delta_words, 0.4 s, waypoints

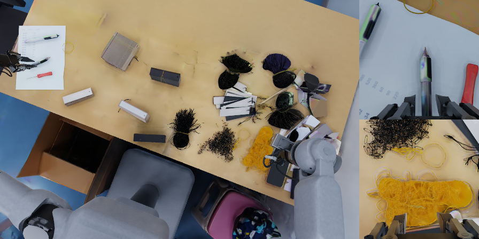R 352 985 -18, -3 100 2, 45 0 89, 39. L -646 1116 366, 37 91 20, 47 0 -88, 25. Camera 1137, 0 99 10, 100 0 0

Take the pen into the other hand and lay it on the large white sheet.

R right 0 tipaway 0 open 1 L left 13 up 59 near 16 tipnear 1 tipleft 2 open 1
